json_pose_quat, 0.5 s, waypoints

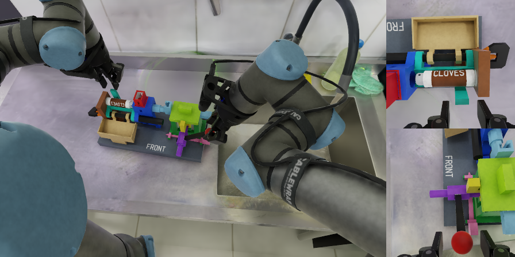R 393 16 428, 4 42 -91, 99 -11 0, 48. L 527 331 435, 0 0 -100, 10 99 0, 35. Camera 73 10 1020, 47 8 -88, 9 -100 -4
{"right": {"position": [0.393, 0.016, 0.428], "rotation": [0.144, -0.727, -0.652, -0.158], "gripper": 0.048}, "left": {"position": [0.527, 0.331, 0.435], "rotation": [0.002, -0.052, -0.999, 0.001], "gripper": 0.035}}

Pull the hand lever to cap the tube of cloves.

{"right": {"position": [0.393, 0.020, 0.420], "rotation": [0.143, -0.727, -0.653, -0.157]}}
